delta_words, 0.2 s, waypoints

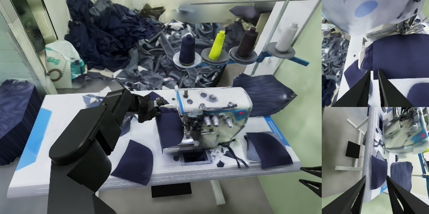R 563 657 275, -68 48 55, -11 -81 57, 47. L 19 603 512, 69 64 33, 10 36 -93, 17. Camera 739, 4 74 67, 100 -5 0

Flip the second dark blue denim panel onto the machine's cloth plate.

R tipaway 0 open 1 L left 3 up 11 tipaway 0 open 1
